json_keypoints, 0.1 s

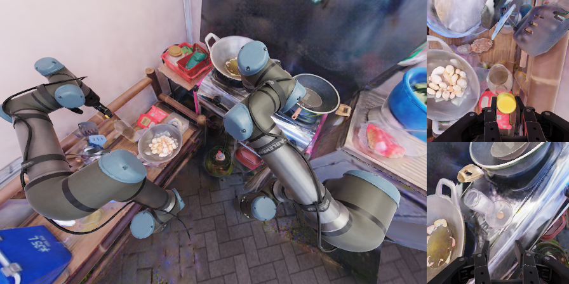R 511 -277 509, 37 -43 -82, -92 -4 -39, 45. L 590 511 305, 0 -1 -100, 57 82 -1, 32. Camera 85 -8 984, 38 -9 -92, -11 -99 5
{"right": {"points": [466.4, -225.8, 607.4, 540.7, -275.8, 521.2, 481.4, -278.7, 495.9]}, "left": {"points": [590.4, 511.5, 424.9, 605.0, 532.2, 304.7, 575.3, 489.4, 305.0]}}

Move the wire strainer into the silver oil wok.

{"right": {"points": [434.6, -268.6, 638.2, 504.8, -310.4, 544.8, 445.1, -324.5, 527.9]}, "left": {"points": [590.2, 511.6, 425.1, 595.8, 519.3, 305.1, 584.2, 502.5, 305.2]}}
